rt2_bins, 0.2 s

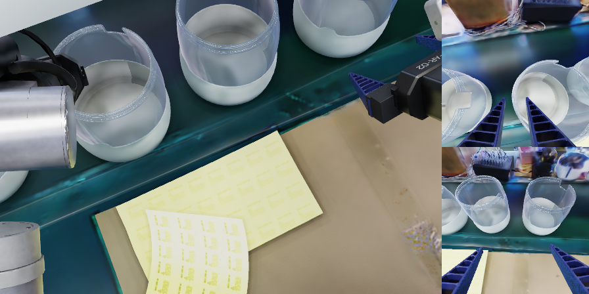R 439 -234 229, 80 9 -59, 11 -99 0, 103. L 611 168 203, 67 -10 -74, -14 -99 0, 33. Camera 219 96 774, 34 -15 -93, -41 -91 0

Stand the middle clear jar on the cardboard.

0 128 128 128 128 128 128 0 133 126 116 128 128 128 177
